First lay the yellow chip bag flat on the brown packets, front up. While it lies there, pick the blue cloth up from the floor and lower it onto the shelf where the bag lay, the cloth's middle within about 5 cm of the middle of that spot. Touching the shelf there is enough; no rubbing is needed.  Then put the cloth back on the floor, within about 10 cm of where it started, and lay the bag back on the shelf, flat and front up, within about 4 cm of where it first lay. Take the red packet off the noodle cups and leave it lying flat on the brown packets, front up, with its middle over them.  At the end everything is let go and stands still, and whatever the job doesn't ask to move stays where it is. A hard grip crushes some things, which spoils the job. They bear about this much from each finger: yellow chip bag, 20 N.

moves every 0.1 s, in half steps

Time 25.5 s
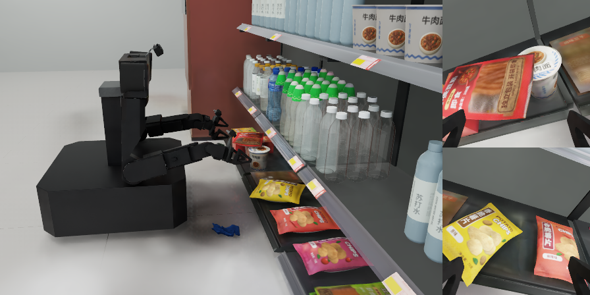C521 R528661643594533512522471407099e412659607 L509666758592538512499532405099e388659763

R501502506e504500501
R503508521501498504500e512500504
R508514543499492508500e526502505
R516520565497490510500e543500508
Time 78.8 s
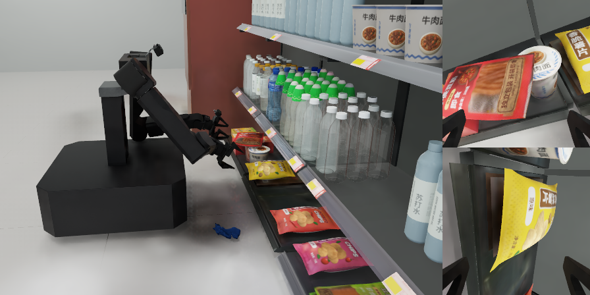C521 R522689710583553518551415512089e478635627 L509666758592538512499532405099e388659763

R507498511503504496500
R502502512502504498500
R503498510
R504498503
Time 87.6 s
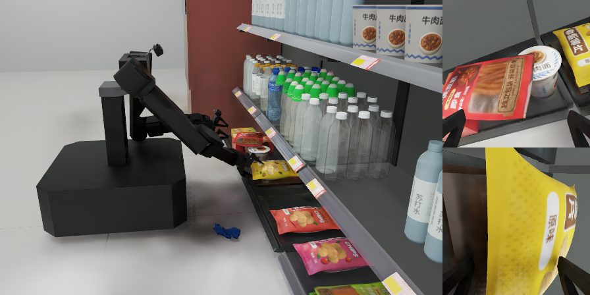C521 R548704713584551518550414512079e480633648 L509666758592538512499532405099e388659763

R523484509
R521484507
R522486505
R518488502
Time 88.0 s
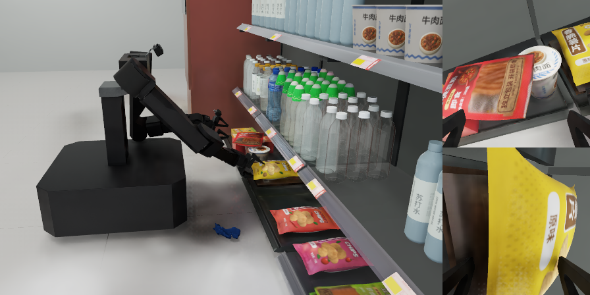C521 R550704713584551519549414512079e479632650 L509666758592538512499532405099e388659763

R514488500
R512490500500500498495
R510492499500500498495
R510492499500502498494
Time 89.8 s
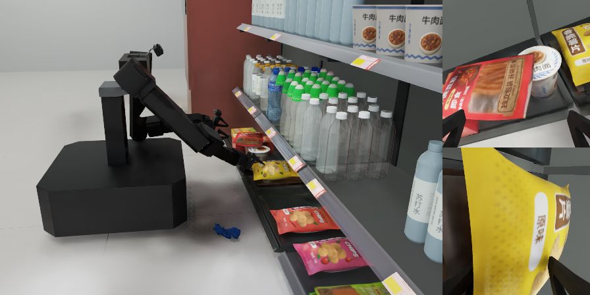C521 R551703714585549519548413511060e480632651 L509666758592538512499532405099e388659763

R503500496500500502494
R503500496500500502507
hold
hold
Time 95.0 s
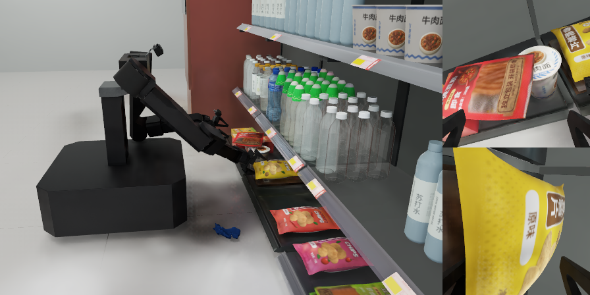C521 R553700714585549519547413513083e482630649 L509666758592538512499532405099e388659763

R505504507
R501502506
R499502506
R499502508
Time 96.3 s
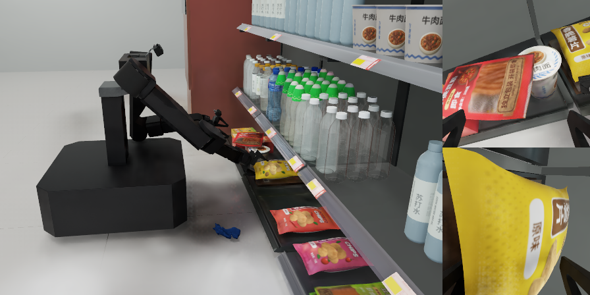C521 R555702715585550519549413511083e481630655 L509666758592538512499532405099e388659763

R511506495
R509506495498502500495
R508506499500500500495
R504506501500500500495
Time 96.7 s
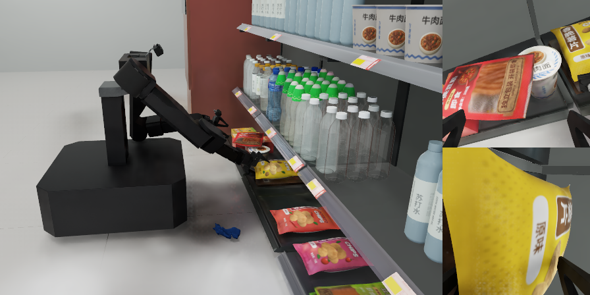C521 R556703715585550518548413511078e480629658 L509666758592538512499532405099e388659763

R500506498
R497506496500500502494
R497508496500500502495
R496506497500500500494
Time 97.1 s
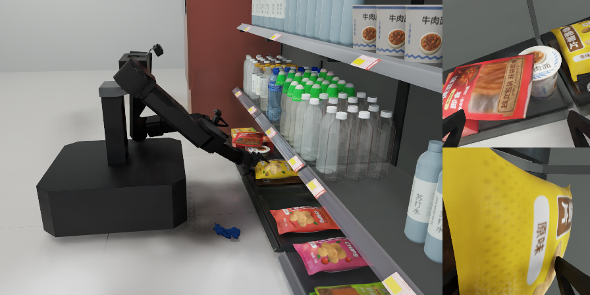C521 R556703715585550518549413511073e480629658 L509666758592538512499532405099e388659763

R497506496500500500494
R496506497500500502495
R494508497500500502495
R496506497500500500507
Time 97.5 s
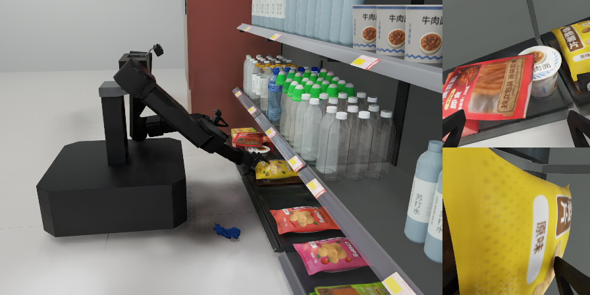C521 R557703715585550518548413511071e480629658 L509666758592538512499532405099e388659763

R496506497
R496506497
R496506499
R496506499
R496506499
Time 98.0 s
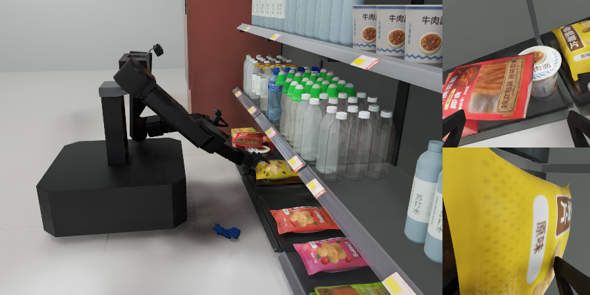C521 R557703714585549518548413511071e480629658 L509666758592538512499532405099e388659763

R494504501
R496504499
R496504501
R496502501
R496502501
R496502501
R498504500
R498504498
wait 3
R499486492
R498470486
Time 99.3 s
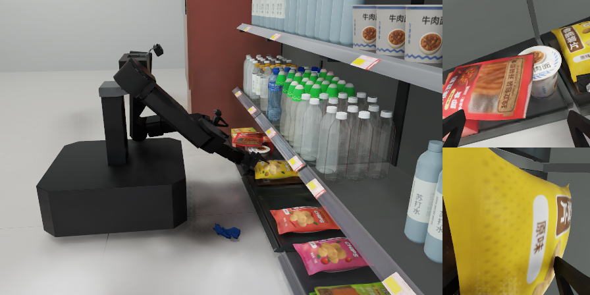C521 R555703715585551517550414511071e480629656 L509666758592538512499532405099e388659763

R501460462
R511456435
R514458451
R512464457503496496500
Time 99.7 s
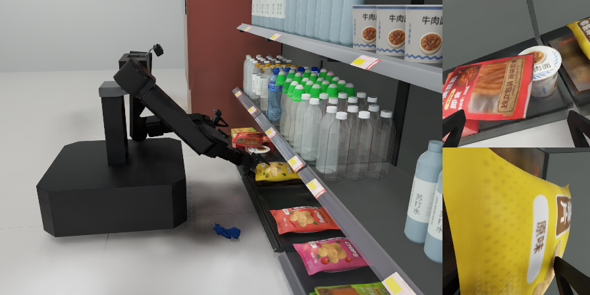C521 R555700702584552516550414512071e483630638 L509666758592538512499532405099e388659763

R506470456504496497500
R505468448504496497500
R511482419
R511484417501500496500
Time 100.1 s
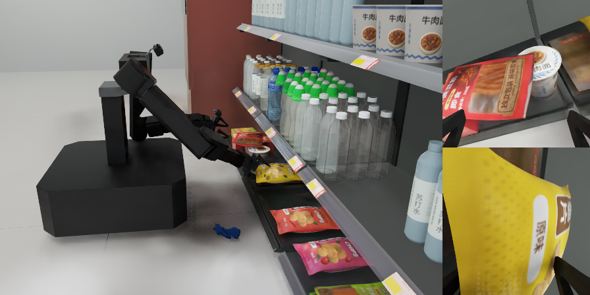C521 R555698690584551517550414513071e483629626 L509666758592538512499532405099e388659763

R506484426
R505484432504496497500
R507484432
R507486430
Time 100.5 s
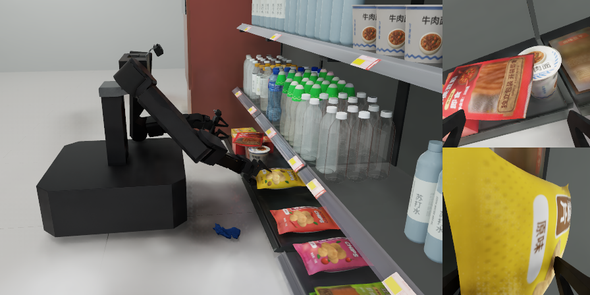C521 R554699676584551519550414513071e481628614 L509666758592538512499532405099e388659763

R509500435
R507512446
R508516453
R514518455
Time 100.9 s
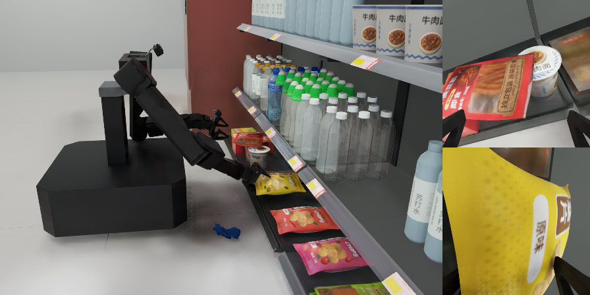C521 R552703670583551522550414511071e478629609 L509666758592538512499532405099e388659763

R520516454496504497500
R519516460496504497500
R518510472
R517506480
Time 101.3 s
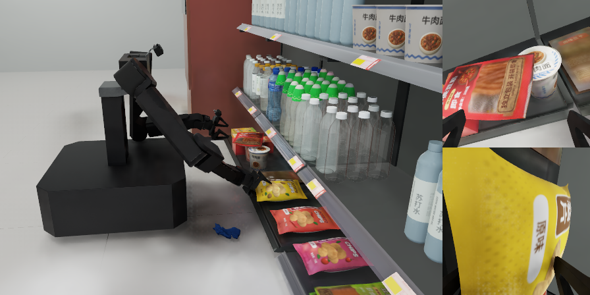C521 R552708663583552520550414512071e477630609 L509666758592538512499532405099e388659763

R516498484
R517498492
R515502496
R512506498
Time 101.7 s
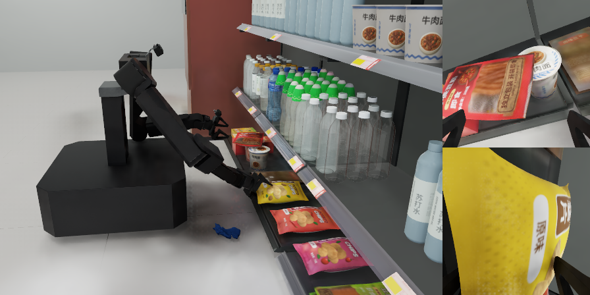C521 R554709662584551520549414512071e477631610 L509666758592538512499532405099e388659763

R510508499
R508506499
R506504497
R504504497
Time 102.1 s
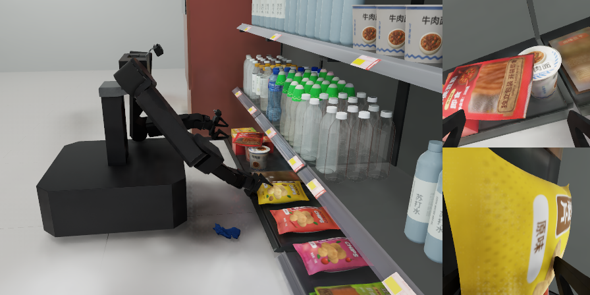C521 R554709662584550520549413511071e477631611 L509666758592538512499532405099e388659763

R504502497
R504502497
R504502497
R504502497
R504502497
R504502497
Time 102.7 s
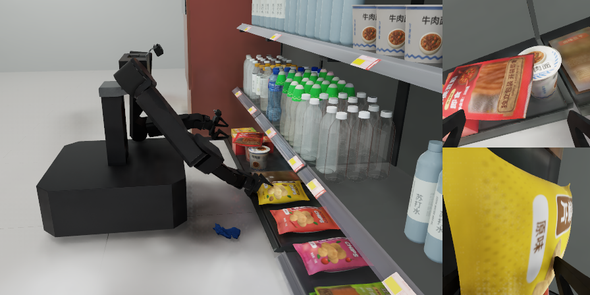C521 R554710662584550520549413511071e477631611 L509666758592538512499532405099e388659763

R503500496
R503500496
R504498497498500500514
R504496499498500500505
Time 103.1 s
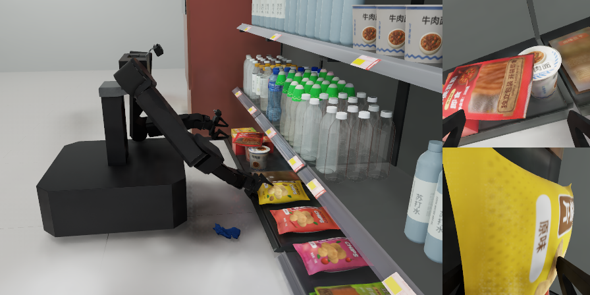C521 R554710662584550520549414512078e477631611 L509666758592538512499532405099e388659763

R500492498498500500506
R500500500
hold
R498498498
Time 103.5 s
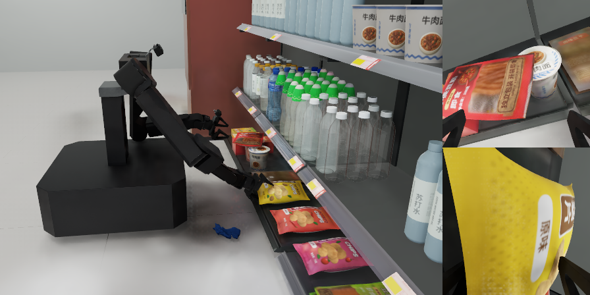C521 R554710662584550519549414512080e477631611 L509666758592538512499532405099e388659763

R497496496
R497494496
R496494501
R490494499
R484490498
R466484496
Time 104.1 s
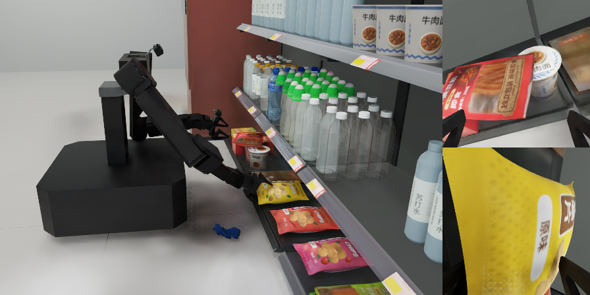C521 R552710662584551518550414511081e476631609 L509666758592538512499532405099e388659763

R456478496
R442468498502496498505
R433460503
R454464510504494499500
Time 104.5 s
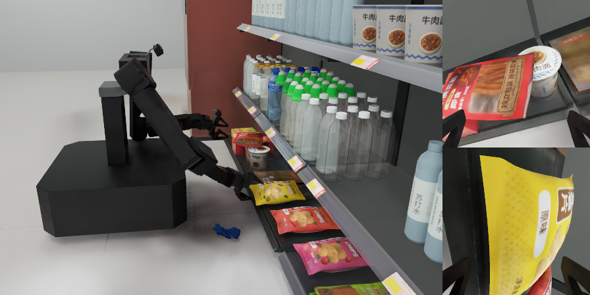C521 R541707659584552517551415512085e473630600 L509666758592538512499532405099e388659763

R459458505504492499500
R456446494502494498500
R457450488502492498500
R463456473502486502500
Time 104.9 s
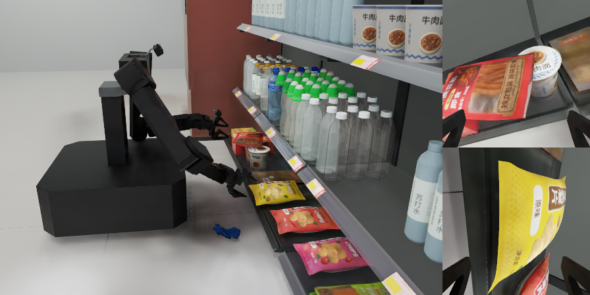C521 R532702657582554520552416514085e470627591 L509666758592538512499532405099e388659763

R468452464501482504500
R478444451501486504500
R491442444500486502500
R499440462502484502500
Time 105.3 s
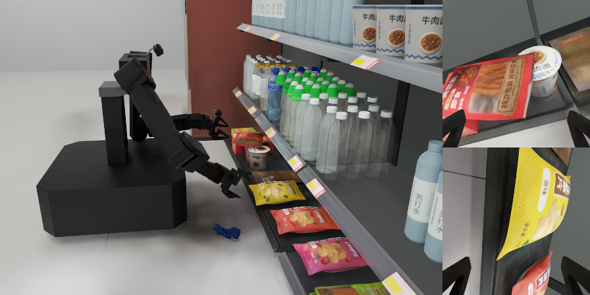C521 R526698647576559527555419522085e467619580 L509666758592538512499532405099e388659763

R503444464502486500500
R502450468502490500500
R503462480502492500500
R506462487502492498500
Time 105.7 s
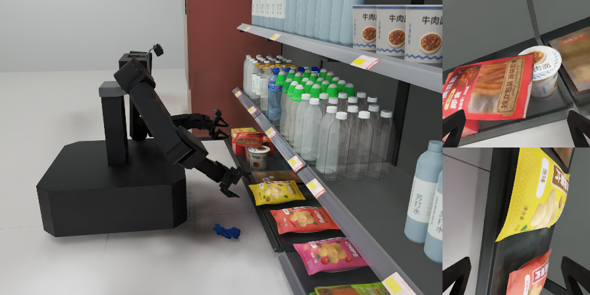C521 R524694641572561532556421526086e465612573 L509666758592538512499532405099e388659763

R506464489502494498500
R508462485
R508464485502496498500
R507466491502494498500
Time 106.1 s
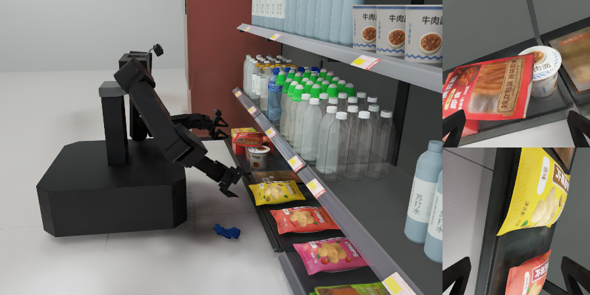C521 R523692638570563534556422528086e464609571 L509666758592538512499532405099e388659763

R508466489
R508466489502496498500
R507468495
R512468498
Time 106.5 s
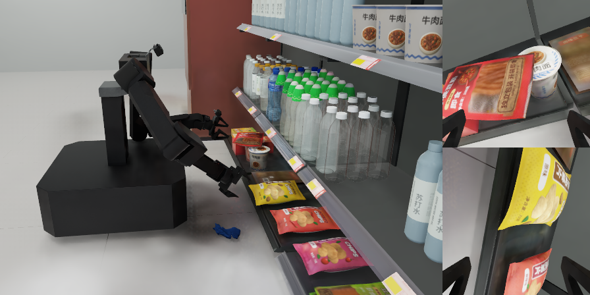C521 R523691635568564535557423529086e464607569 L509666758592538512499532405099e388659763

R512472504
R509474505
R509474505
R508480501
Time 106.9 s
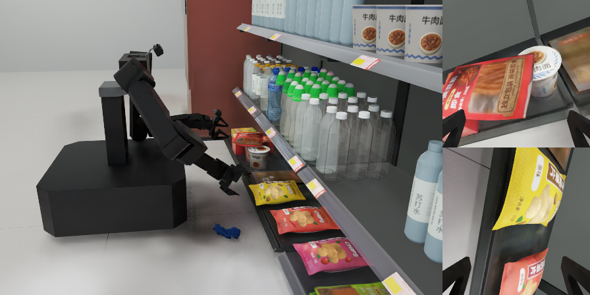C521 R524689636569563536556422529086e464606569 L509666758592538512499532405099e388659763

R504490499
R502496498
R502496502
hold
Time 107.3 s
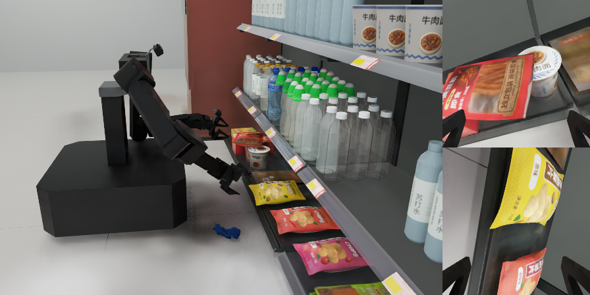C521 R524688636569562536555422529086e464605568 L509666758592538512499532405099e388659763

hold
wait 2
Le504490529
Le509480556
L501502496504506501500e514472575
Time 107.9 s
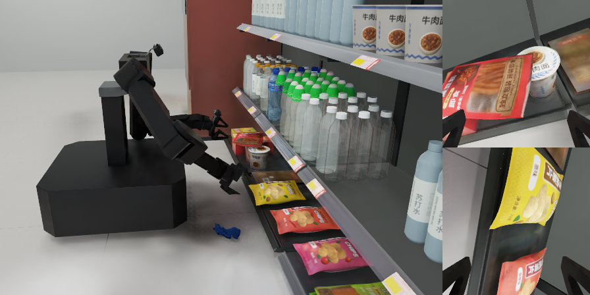C521 R524688636569562536555422529086e464605568 L509666757592537512500532405099e389657768

L503498504e522470576
L502500498e529466574
L498506498e530462579
L496508503e534456579
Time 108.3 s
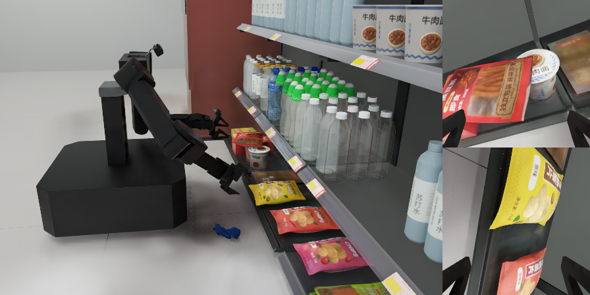C521 R524688636569562536555422529086e464605568 L509665757592537511499532405099e393652779

L497506506e540452580
L495508505e544450576
L495508505e549448573
L493508505e552446567
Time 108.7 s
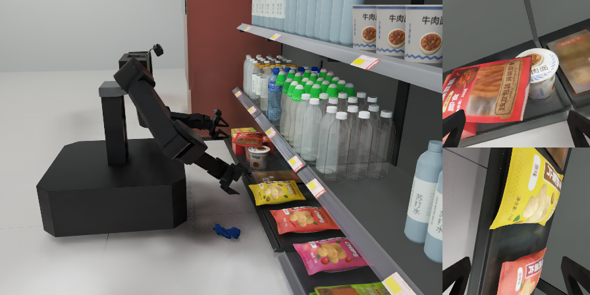C521 R524688636569562536555422529086e464605568 L509665757592537511499532405099e400645790

L495506507e556444564
L495506507e561442560
L495504507e563440555
L493502509e566438549
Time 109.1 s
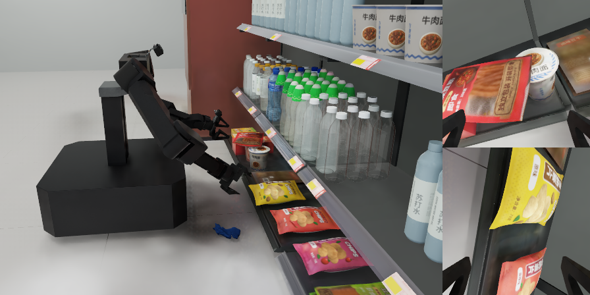C521 R524688636569562536555422529086e464605568 L510666757592537511499532405099e409637799

L493502507e567438543
L493502507e570438537
L493500505e573438532
L493502509e575436528
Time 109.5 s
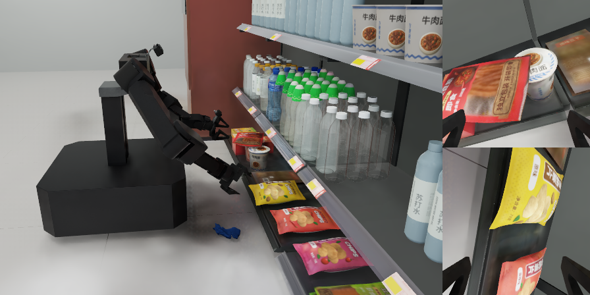C521 R524688636569562536555422529086e464605568 L510666756592538511498531405099e420628804

L492502513e576434522
L494502515e577436516
L494502515e567444511
L494504513504496503500
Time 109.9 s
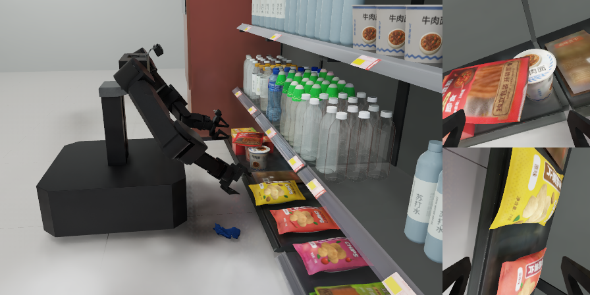C521 R524688636569562536555422529086e464605568 L509666756592537510498531405099e430620806

L494506515501494504500
L496504516
L499500510
L499500506
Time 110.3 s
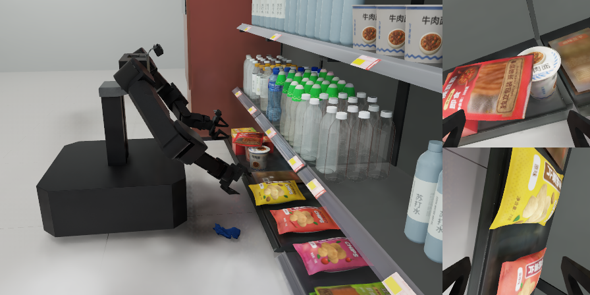C521 R524688636569562536555422529086e464605568 L509666757592538512499532405099e432618807

L498502502
hold
hold
hold
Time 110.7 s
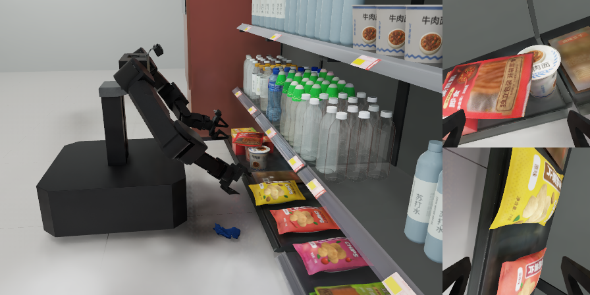C521 R524688636569562536555422529086e464605568 L509666757591539512499532405099e433618807

hold
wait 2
L498502502510502501500
L494504501518504504500
L492506499527508508494
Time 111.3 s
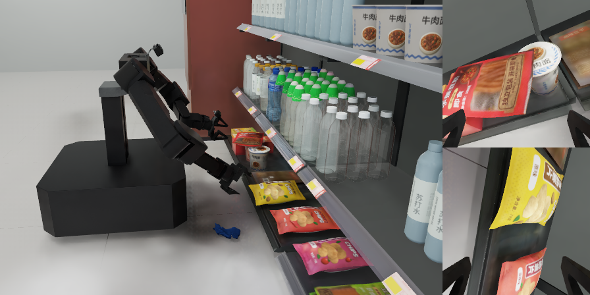C521 R524688636569562536555422529086e464605568 L508666757591539514497540408098e436616806

L490508501535508511494
L488512502537508513491
L490512501537508511495
L492514501537508511492
